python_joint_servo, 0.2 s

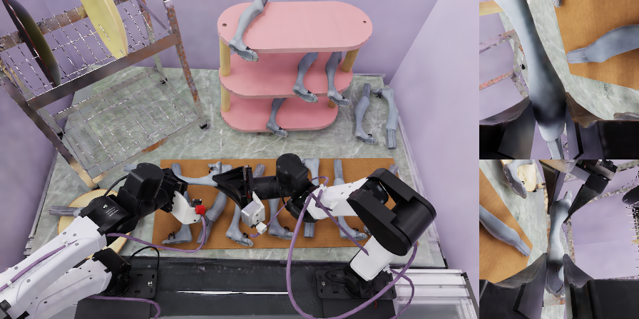R joints 43 94 30 56 -52 -78, 217 53 160, -9 99 -8, 29 10 95, 19. L joints -38 45 29 -25 -5 80, 240 181 141, 65 -41 -64, -60 24 -76, 31. Camera -184 19 944, 52 -2 -86, 0 -100 3
right.servo_j([0.749, 1.637, 0.527, 0.984, -0.913, -1.362])
right.gripper.move(0.019)
left.servo_j([-0.658, 0.783, 0.512, -0.428, -0.079, 1.400])
left.gripper.move(0.031)

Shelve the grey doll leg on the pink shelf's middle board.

right.servo_j([0.747, 1.647, 0.529, 0.985, -0.898, -1.354])
right.gripper.move(0.000)
left.servo_j([-0.657, 0.782, 0.511, -0.426, -0.074, 1.402])
left.gripper.move(0.000)
